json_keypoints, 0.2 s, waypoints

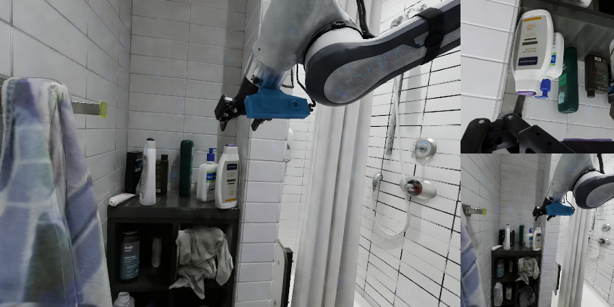R 499 220 282, 75 -15 -65, 12 99 -8, 88. Camera -21 526 269, 87 -48 -9, -48 -87 8
{"arm": {"points": [409.0, 237.3, 359.5, 492.0, 166.5, 286.0, 505.2, 273.4, 277.3]}}

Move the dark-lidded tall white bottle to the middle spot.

{"arm": {"points": [400.8, 274.6, 360.3, 490.4, 212.6, 286.4, 499.3, 320.3, 286.0]}}
